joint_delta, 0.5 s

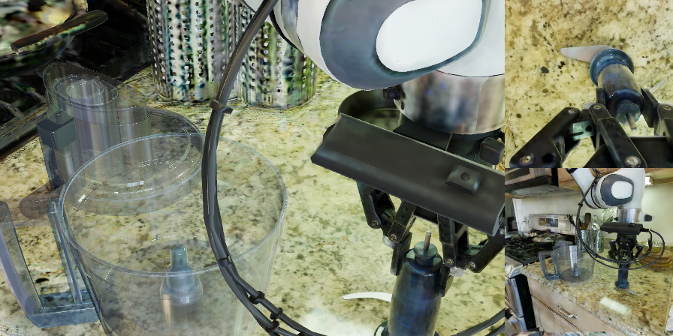R joints -11 14 -13 -124 5 138 -28, 514 -231 110, 0 0 -100, 0 100 0, 39. Camera 41 -391 573, 65 47 -59, 58 -81 0

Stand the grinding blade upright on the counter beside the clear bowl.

R499519502501505518497461
